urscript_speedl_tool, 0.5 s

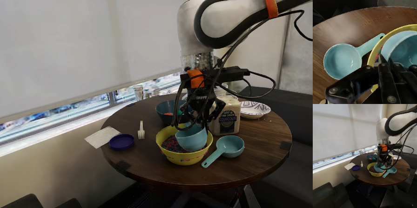R 116 285 493, 7 98 -17, -100 7 2, 4. Camera 386, -3 36 93, 100 8 0

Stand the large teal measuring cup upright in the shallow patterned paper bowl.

speedl(in_tool([0.026, -0.161, -0.173, -0.23, -0.15, -0.04]), a=5)
rq_move(255)
